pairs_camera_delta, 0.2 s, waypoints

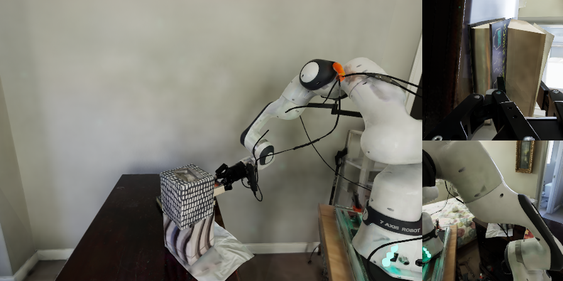R 6 200 975, -86 36 -37, -21 -90 -39, 38. Camera 522, 5 -96 -27

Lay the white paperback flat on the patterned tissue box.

position x=+5 y=-27 z=-8 rotation rx=-3.1 ry=-2.4 rz=+5.4 grip=-37
